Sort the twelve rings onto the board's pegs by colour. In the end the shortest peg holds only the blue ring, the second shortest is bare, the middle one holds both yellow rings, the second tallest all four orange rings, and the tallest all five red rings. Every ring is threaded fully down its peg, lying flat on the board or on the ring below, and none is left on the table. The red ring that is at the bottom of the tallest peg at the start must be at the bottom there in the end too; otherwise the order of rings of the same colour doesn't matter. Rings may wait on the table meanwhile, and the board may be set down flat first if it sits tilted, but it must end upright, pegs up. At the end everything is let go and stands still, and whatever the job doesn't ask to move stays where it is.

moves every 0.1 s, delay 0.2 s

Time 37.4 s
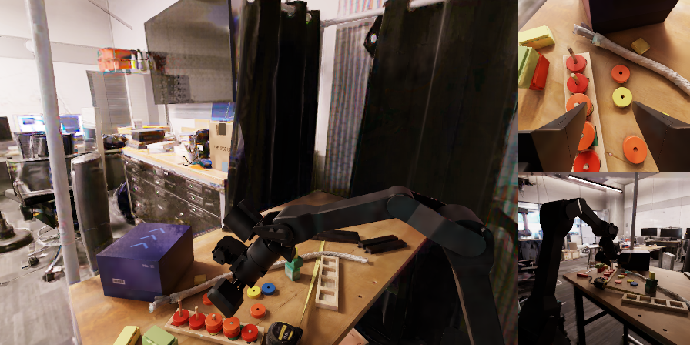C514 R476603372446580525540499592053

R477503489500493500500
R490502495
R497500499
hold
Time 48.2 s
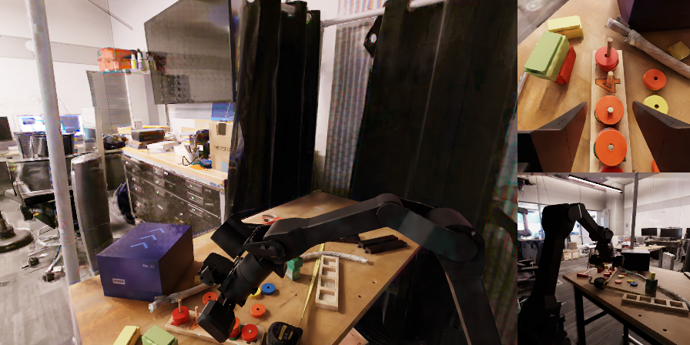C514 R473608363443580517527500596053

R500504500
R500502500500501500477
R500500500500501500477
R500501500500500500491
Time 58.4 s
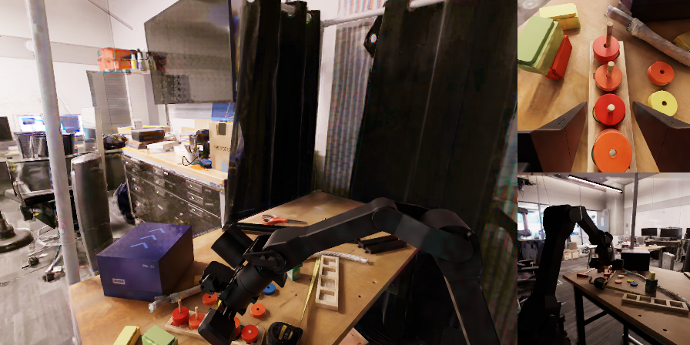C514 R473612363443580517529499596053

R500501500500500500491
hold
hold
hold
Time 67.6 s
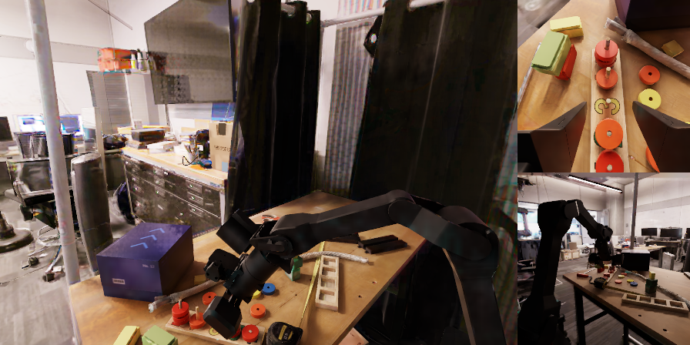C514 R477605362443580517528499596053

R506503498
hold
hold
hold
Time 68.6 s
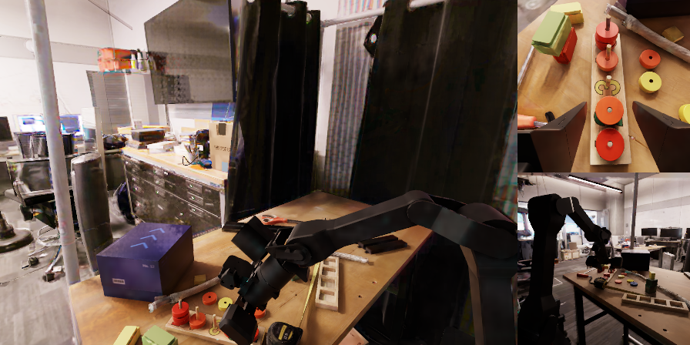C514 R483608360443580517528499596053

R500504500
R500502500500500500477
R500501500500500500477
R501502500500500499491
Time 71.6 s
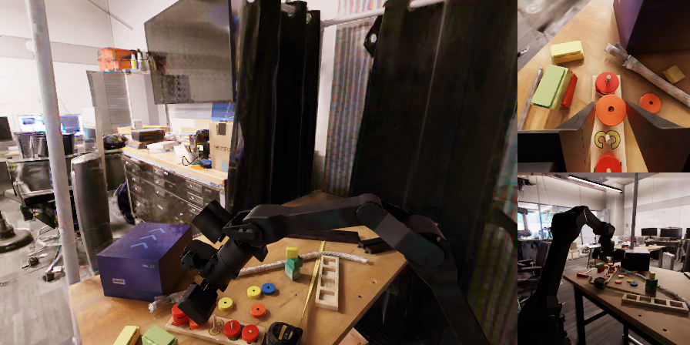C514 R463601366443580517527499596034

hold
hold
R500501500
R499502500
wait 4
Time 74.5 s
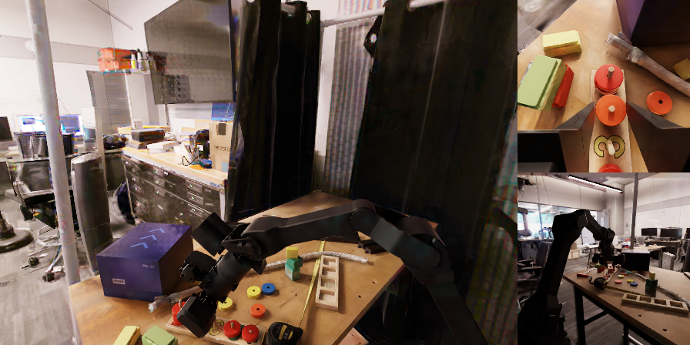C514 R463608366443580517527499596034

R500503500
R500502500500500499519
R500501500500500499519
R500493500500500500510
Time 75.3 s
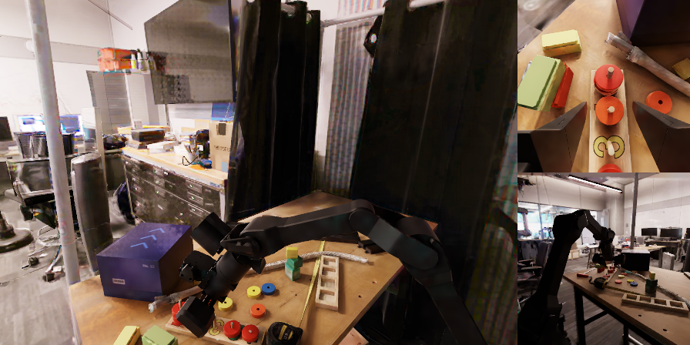C514 R463607366444581517528499596053

hold
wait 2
R504500499
R514502496
R528505493
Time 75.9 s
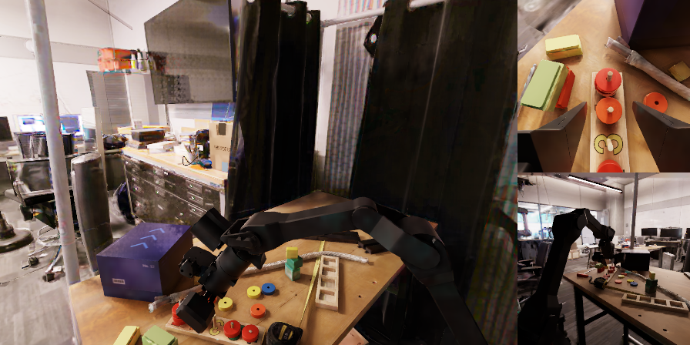C514 R463605366443581517528499596053

R537508490
R541510490
R537510490
R525507492
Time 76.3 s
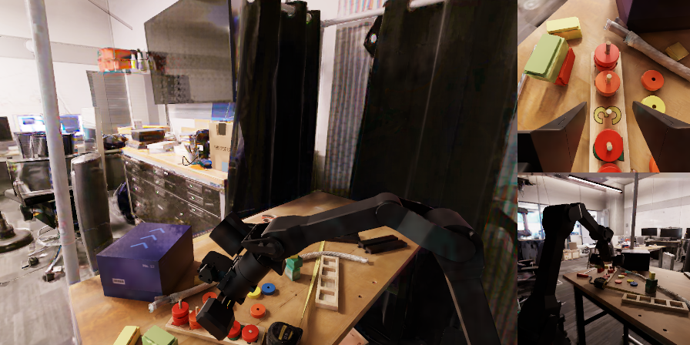C514 R475607363444581517528499596053

R511503497
R503501499
hold
hold
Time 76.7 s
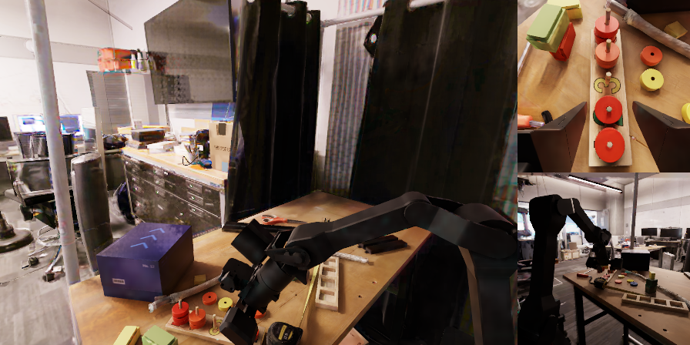C514 R483609361443581517528499596053

hold
R500503500
R499507499
R499509499
R500511500
R500507500
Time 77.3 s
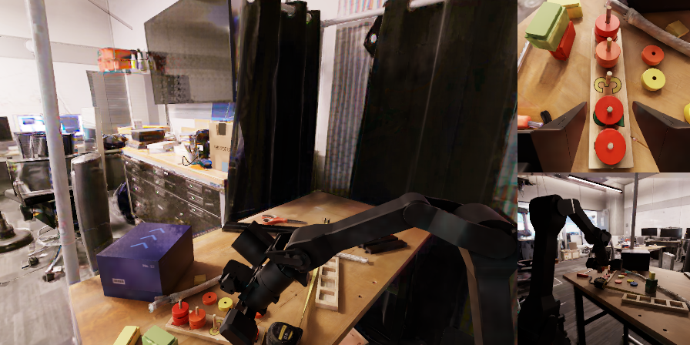C514 R483610360443580517528499596053

R501504500
R501502500500501500477
R500501500500500500477
R500500500500500500490
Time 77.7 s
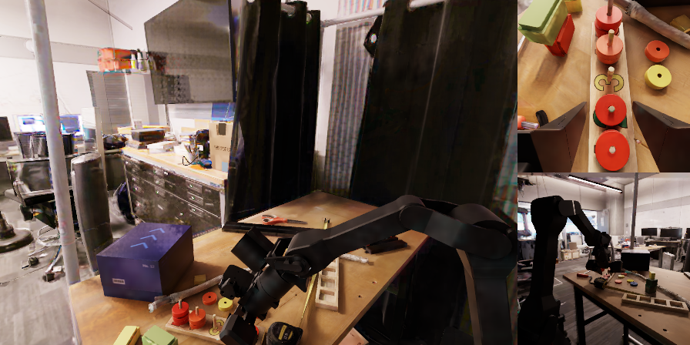C514 R483613360443581517528499596047

hold
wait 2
R500494500500500500507
R500488500
R500484500
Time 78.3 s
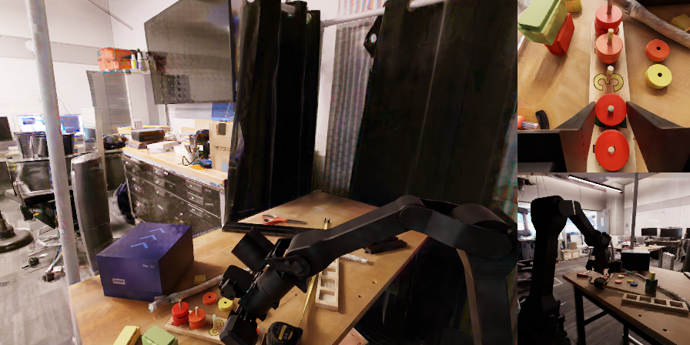C514 R483613360443581517528500596034

R500484500
R501485500
R501485500
R501485500
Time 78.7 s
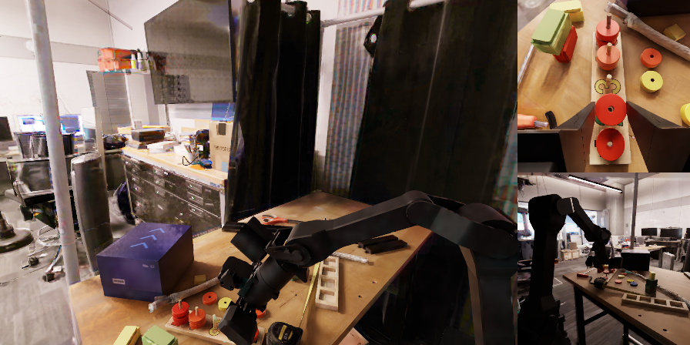C514 R483607360443581517528500596034

R501486500
R501492500
R500497500
hold
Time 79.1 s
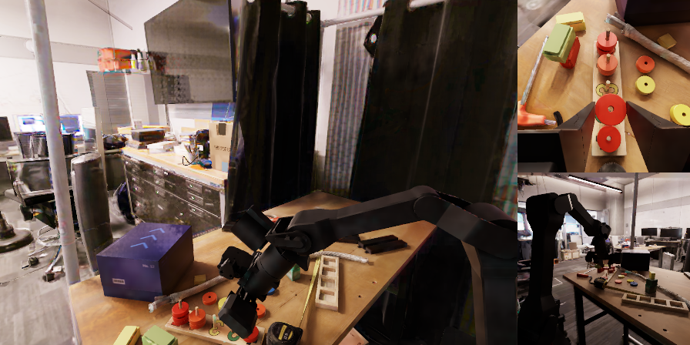C514 R483601360443581517528499596034

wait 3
R498500501
R491498503
R482494506
R475493508
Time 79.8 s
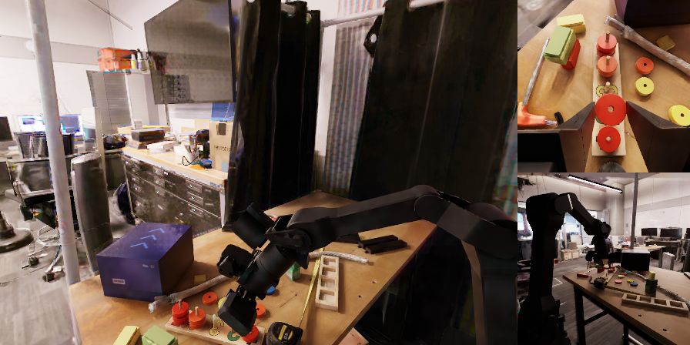C514 R482601360443580517528499596034

R470493509
R467494509
R466495510
R467497510
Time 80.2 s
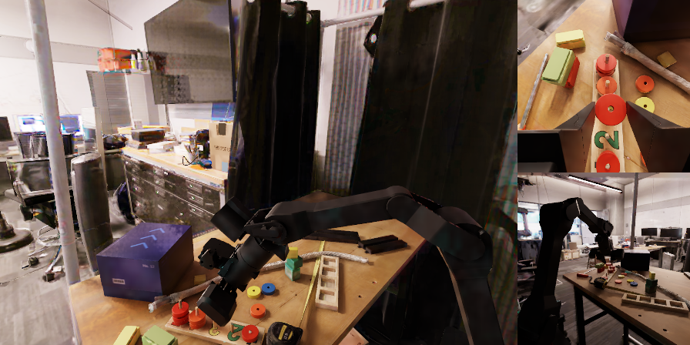C514 R472599364443580517528499596034

R469499509
R473501508
R479502506
R485502504
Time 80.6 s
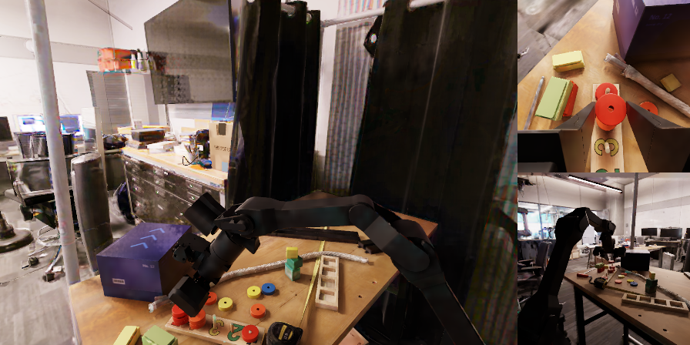C514 R459598368443581517528499596034

R491501502
R496502501
hold
hold
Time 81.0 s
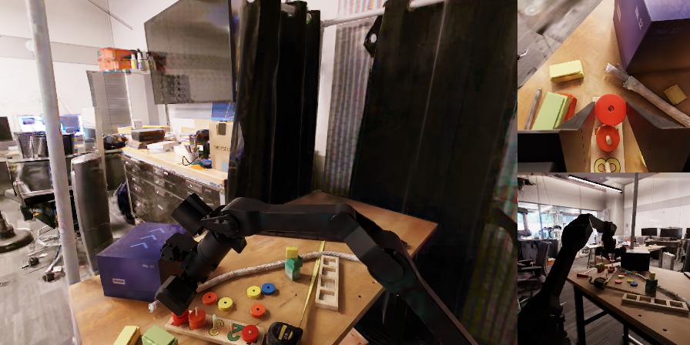C514 R453599369443581517528499596034

hold
hold
R500501499
hold
R500502499
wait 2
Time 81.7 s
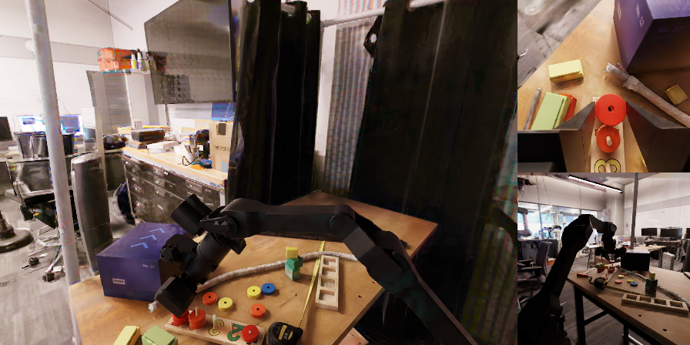C514 R453599369444581517528499596034

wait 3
R500500499
R499500498499499501500
R499502498
R500504500
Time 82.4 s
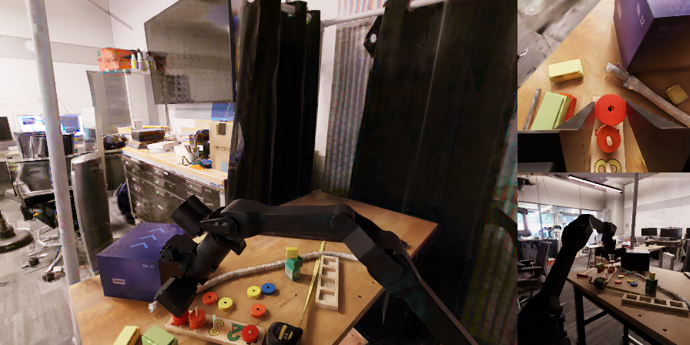C514 R453600369443581517528499596034

R500504501
R500505500
R500504499
R500504500
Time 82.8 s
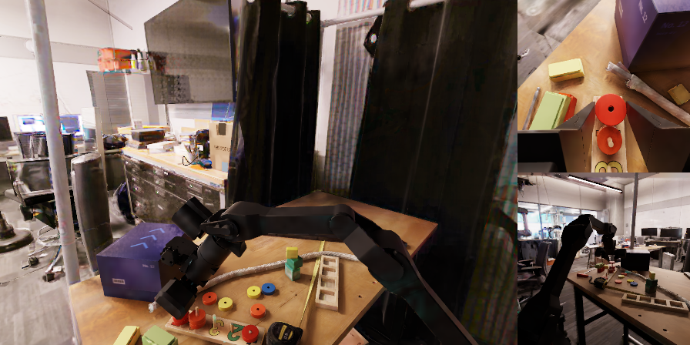C514 R453601369443581516527500596034

hold
hold
hold
hold
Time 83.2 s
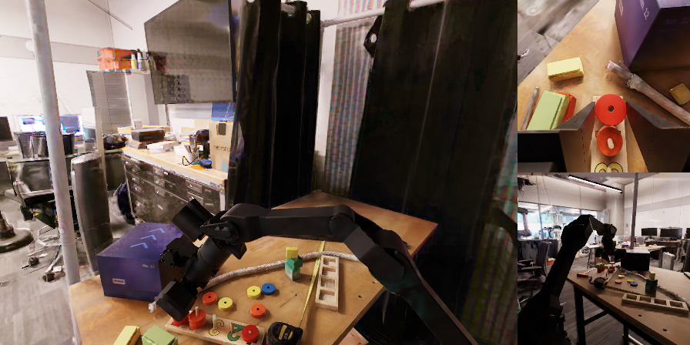C514 R453602369443580516527500596034

hold
R500503500
R500506500
R500507500
R499506500
R499503500
R500503500
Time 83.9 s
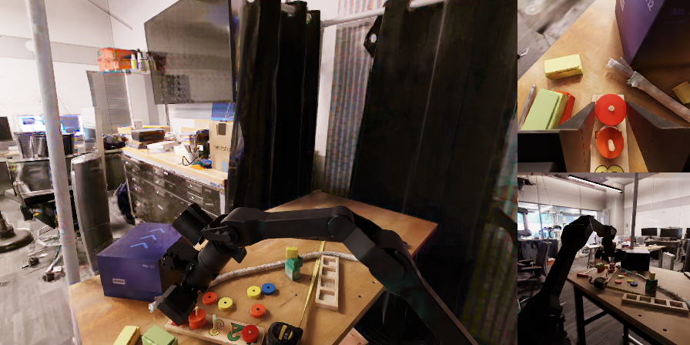C514 R453604369443581516527500596034

R500502500
R500502500500500500519
R500500500500500500519
R500494500500500500510
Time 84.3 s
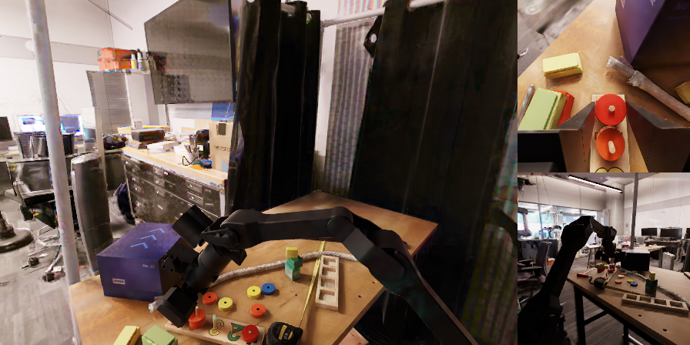C514 R453605369443581516527500596038

R500487500
R501484500
R501492500
R500498500
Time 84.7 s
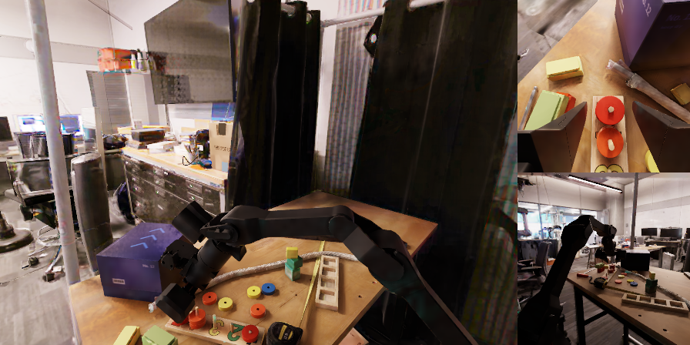C514 R453602369443580516527500596053

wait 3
R501500500
R505499499
R511500498
R516500496
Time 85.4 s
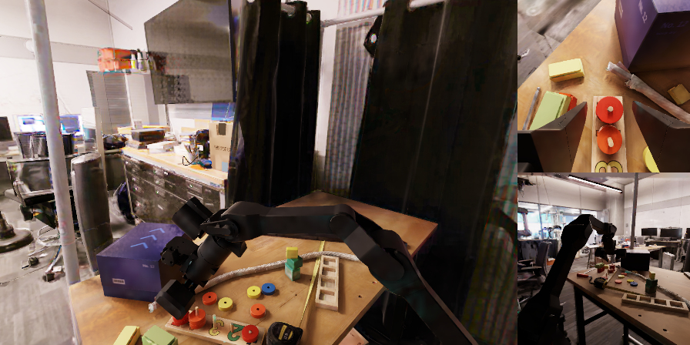C514 R454601368443581516527500596053

R521501495
R526504493
R530505493
R533506492
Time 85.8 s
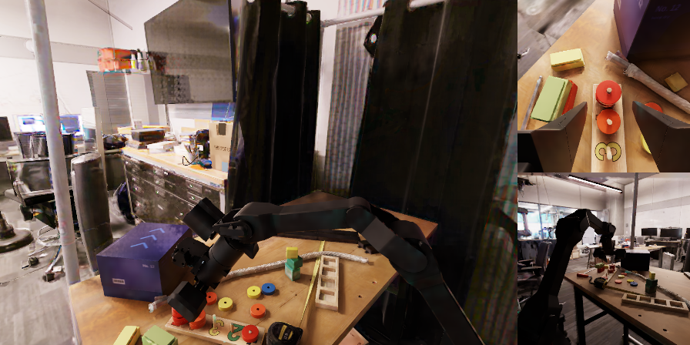C514 R461601367443580516528500596053

R536508490
R538511489501501500500
R538513489
R536513489
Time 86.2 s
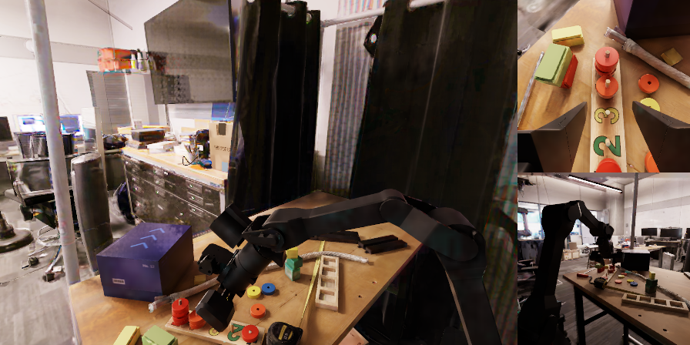C514 R474603363443580516528500596053

R532512490
R527511492
R521510494
R512506495
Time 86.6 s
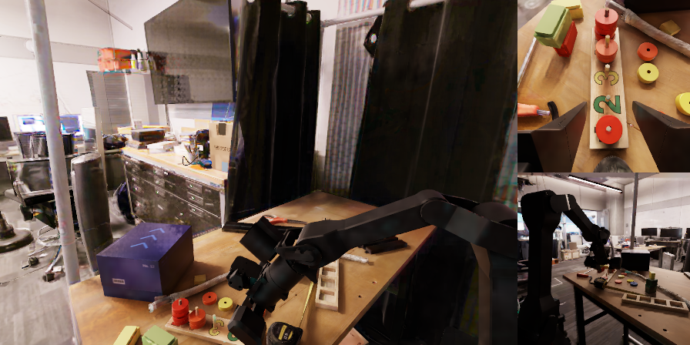C514 R488607359443580518529499596053

R505502498
hold
hold
hold
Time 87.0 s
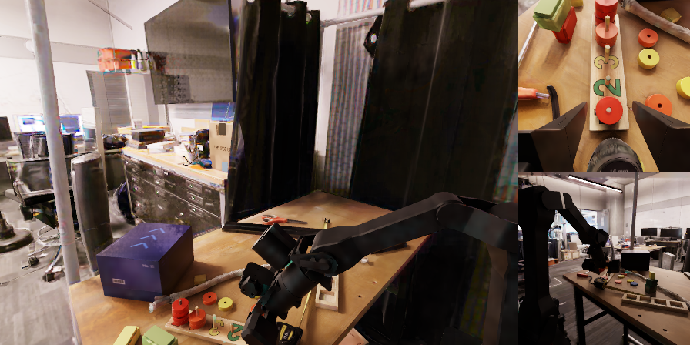C514 R493609358443580518529499596053

hold
R500502499
R500504499
R500508499
R499510500
R499507500
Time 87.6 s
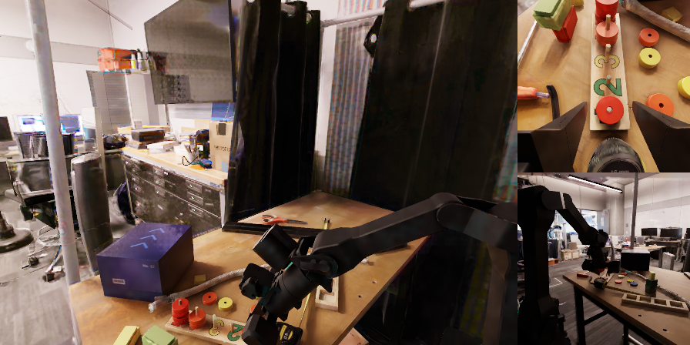C514 R493610357443580518529499596053

R500503500
R500501500500500499477
R500501500500500499477
R500500500500500500491
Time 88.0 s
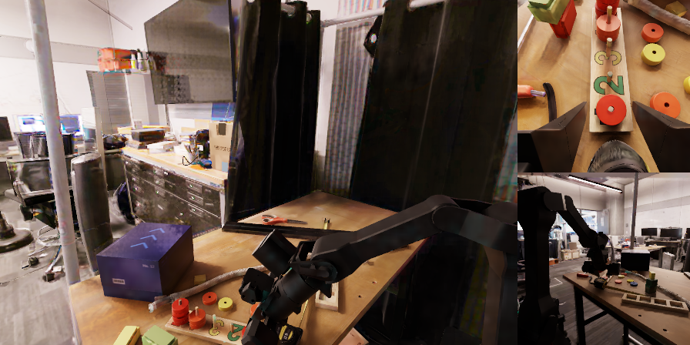C514 R492613357443580517528499596046

hold
hold
hold
R500494500500500500507
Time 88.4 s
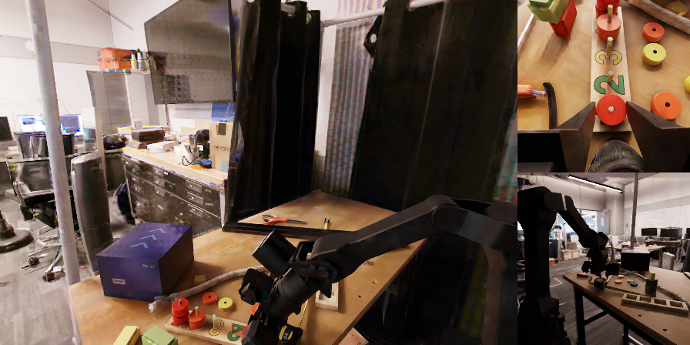C514 R492613357443580517528500596033

R500488500
R501485500
R500490500
R500490500
R500487500
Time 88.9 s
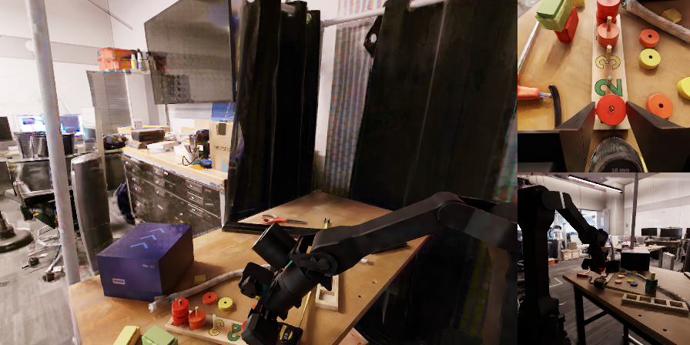C514 R493609357443580517528500596034

R500484500
R500490500
R500496500
hold
